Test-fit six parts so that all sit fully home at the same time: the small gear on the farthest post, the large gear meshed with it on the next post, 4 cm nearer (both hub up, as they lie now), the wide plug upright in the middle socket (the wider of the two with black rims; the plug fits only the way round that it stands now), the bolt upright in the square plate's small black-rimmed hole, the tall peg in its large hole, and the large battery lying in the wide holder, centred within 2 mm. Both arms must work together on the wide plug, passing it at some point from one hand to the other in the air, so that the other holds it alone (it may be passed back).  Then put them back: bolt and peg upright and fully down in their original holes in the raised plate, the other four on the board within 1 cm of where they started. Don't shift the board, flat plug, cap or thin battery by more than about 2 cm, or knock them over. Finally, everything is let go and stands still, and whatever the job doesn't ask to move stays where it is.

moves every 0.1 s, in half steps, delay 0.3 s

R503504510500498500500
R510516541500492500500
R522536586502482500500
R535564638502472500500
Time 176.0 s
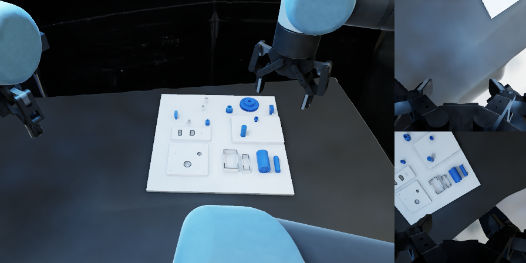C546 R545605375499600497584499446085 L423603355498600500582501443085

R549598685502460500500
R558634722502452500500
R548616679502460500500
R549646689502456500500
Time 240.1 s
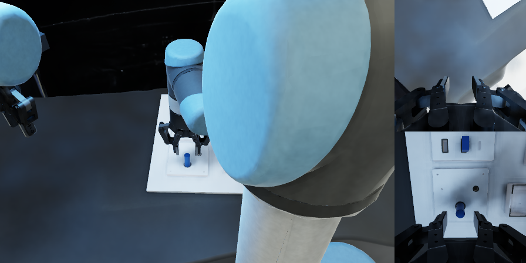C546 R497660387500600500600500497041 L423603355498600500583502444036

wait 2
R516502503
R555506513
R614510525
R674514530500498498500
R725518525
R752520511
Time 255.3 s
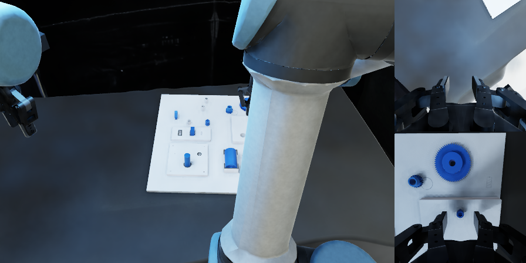C546 R549667428500600500600500497041 L423603355498600500583502444036

R500508500
R500504500
hold
hold
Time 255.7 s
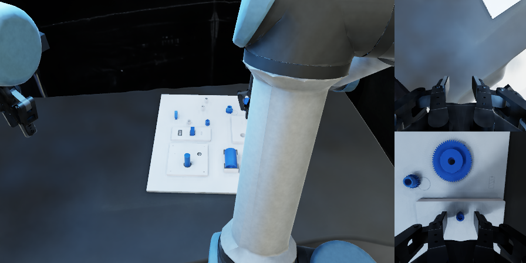C546 R549670428500600500600500497041 L423603355498600500583502444036

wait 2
R500500500500500500460
R500500500500500500460
R500500500500500500460
hold
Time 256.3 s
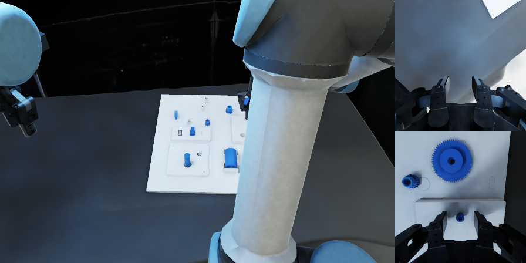C546 R549670428500600500600500497041 L423603355498600500583502444036

R500500500500500500467
R500500500500500500481
R500500500500500500488
R500500500500500500488
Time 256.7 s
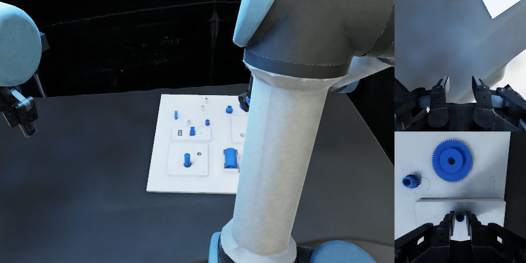C546 R549670428500600500600500497012 L423603355498600500583502444036

R500500500500500500488
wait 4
R500498500
R500496502
R500494502
R500490502
R500488502
R500486502
R500484502
R500482502
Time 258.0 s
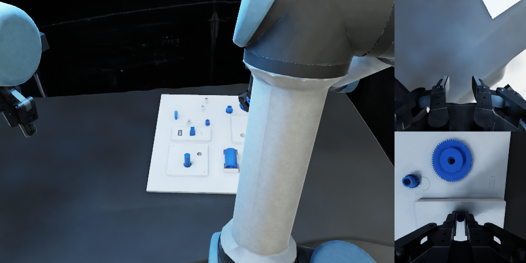C546 R549670427500600499600500497012 L423603355498600500583502444036

R500482502
R500480502
R500480502
R500480502
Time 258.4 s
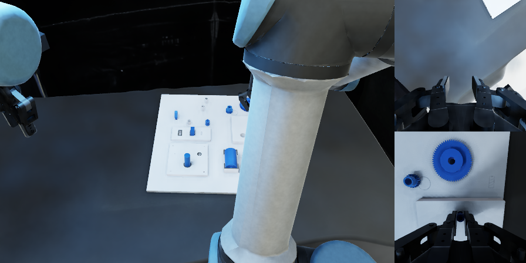C546 R549669427500600499600500497012 L423603355498600500583502444036

R500472502
R500464502
R500468502
R500474502
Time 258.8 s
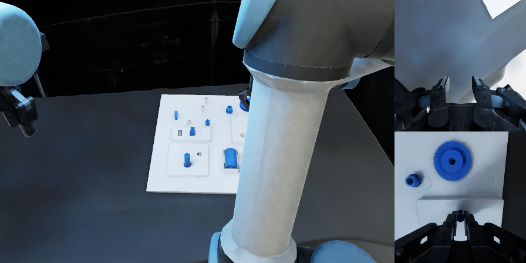C546 R549667427500600499600500497012 L423603355498600500583502444036

R500480504
R500486504
R500490504
R500494504
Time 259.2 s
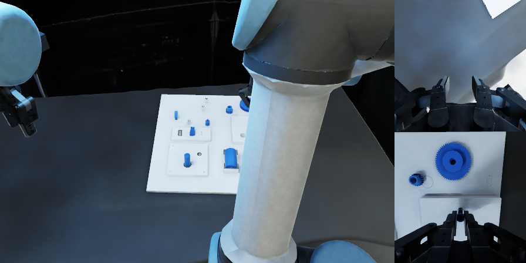C546 R549665427500600499600500497012 L423603355498600500583502444036

hold
hold
hold
hold
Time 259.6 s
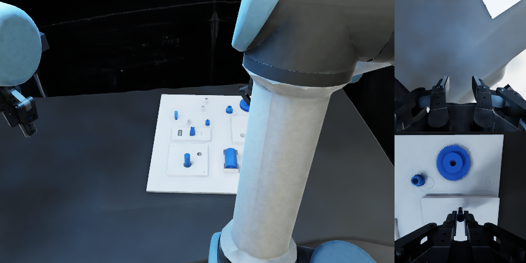C546 R549663428500600500600500497012 L423603355498600500583502444036

hold
R469504485498500500490
R394508448492500501490
R307512394484500501490
R323510399484500501490
R281512351480500498490
R336510380484500497490
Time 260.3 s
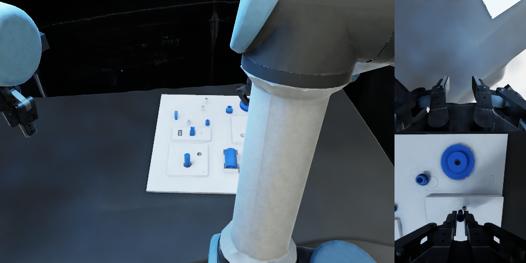C546 R542664425500600498600500497012 L423603355498600500583502444036

R327510355482500494490
R356510366484500495490
R393506396488500495490
R432504427492498495490
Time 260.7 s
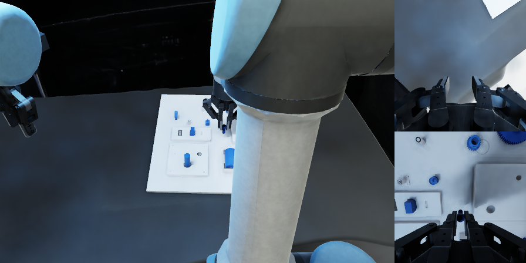C546 R518665410500600491600499497012 L423603355498600500583502444036

R464502456
R482502476
R493502485
R497502492
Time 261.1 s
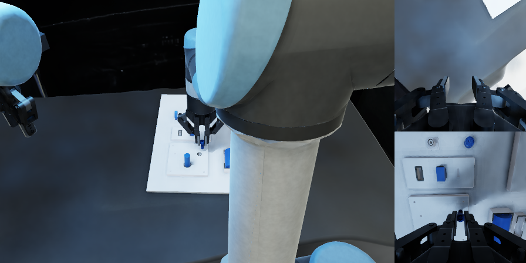C546 R506665399502599487600497497012 L423603355498600500583502444036

R501502494
hold
hold
hold
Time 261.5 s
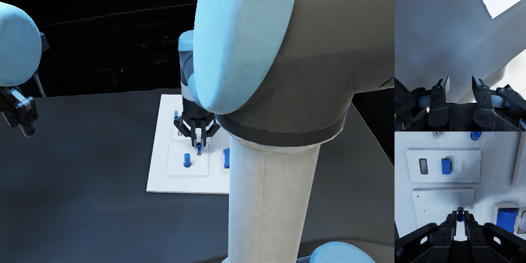C546 R505665397503599487600497497012 L423603355498600500583502444036

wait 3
R502502500
R502504500
R502506498
R500508498
R500508498
R500508498
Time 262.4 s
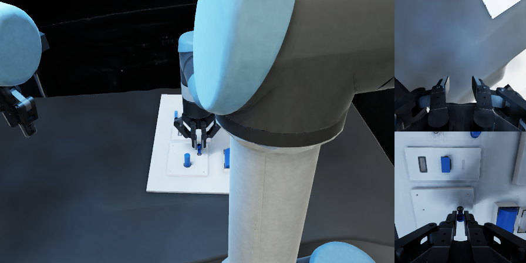C546 R505666397503599486600496498012 L423603355498600500583502444036

R500510496
R500510496
R500512496
R500512498
